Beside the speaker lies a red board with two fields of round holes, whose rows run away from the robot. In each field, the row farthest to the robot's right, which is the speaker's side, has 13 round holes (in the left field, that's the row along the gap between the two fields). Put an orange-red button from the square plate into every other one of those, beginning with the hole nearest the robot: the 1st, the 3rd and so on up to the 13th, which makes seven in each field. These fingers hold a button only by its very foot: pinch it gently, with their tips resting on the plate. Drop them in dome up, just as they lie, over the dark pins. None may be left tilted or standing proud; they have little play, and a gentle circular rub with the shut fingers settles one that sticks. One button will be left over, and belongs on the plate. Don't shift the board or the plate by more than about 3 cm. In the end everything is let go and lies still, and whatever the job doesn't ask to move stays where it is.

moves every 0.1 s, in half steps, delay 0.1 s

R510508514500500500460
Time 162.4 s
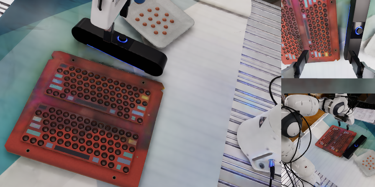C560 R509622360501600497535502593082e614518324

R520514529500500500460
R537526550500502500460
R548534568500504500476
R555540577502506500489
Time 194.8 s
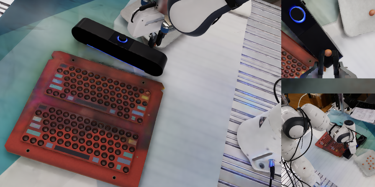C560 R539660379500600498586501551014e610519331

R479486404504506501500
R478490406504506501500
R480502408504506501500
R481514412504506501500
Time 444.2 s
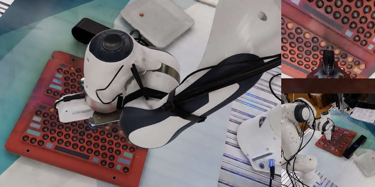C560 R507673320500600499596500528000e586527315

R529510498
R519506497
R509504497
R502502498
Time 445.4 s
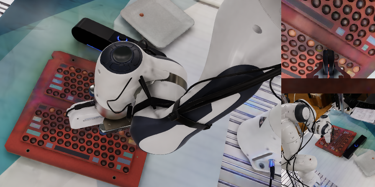C560 R511678320500600500595499530000e585528314

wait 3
R500476498
R502450498500498500500
R526440492500494500500
R546434489500492500500
R554442490500494498500
R558468493
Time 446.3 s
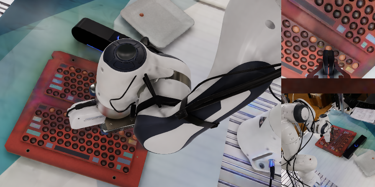C560 R513674318499600500594501533000e588526314

R551490496501498496500
R543504497
R533508497
R523504497
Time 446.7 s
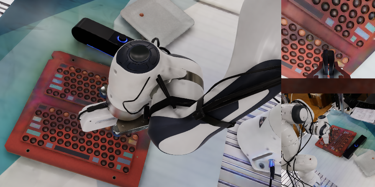C560 R519675317501600500594499534000e592524315

R512502498
R507502497
R503502496
R503504496
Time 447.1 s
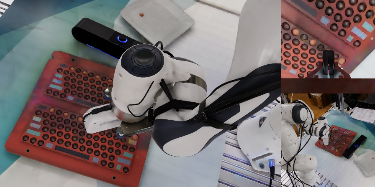C560 R521676318501600500594499534000e591525315

R503504496
R500506498
R500504498
R500504498
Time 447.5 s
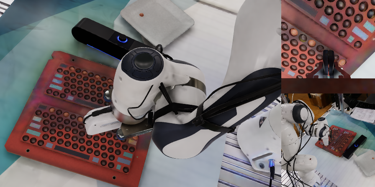C560 R521678317501600500594499534000e590525314

hold
hold
hold
hold
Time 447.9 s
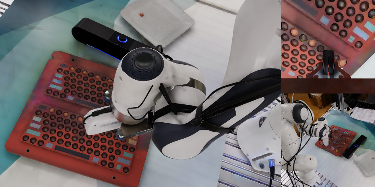C560 R521678317500600500594500534000e590525314

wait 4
R504476499500496500500
R507448497
R532440491500494500500
R552434488500492500500
R558442489
R556468490
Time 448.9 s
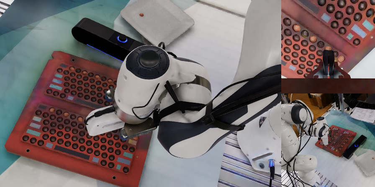C560 R523674316499600500592501538000e594523315

R548490493
R539504494
R529508496502500500500
R521506495
